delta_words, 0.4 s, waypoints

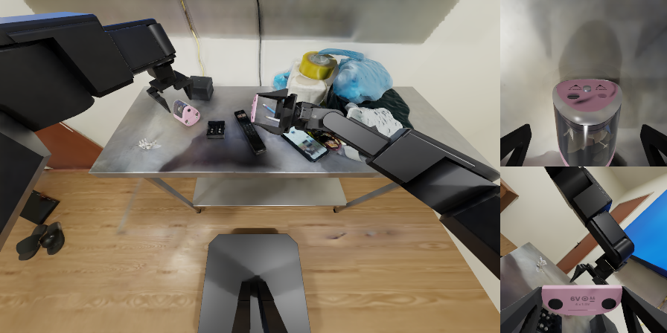R 23 254 328, -97 -25 -5, 15 -73 67, 70. L -275 348 486, 0 100 0, 61 0 79, 98. Base. Camera 423, 0 87 50, 100 0 0

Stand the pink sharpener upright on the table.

R right 0 tipaway 0 close 5 L down 44 away 1 tipright 1 close 4 B500500500
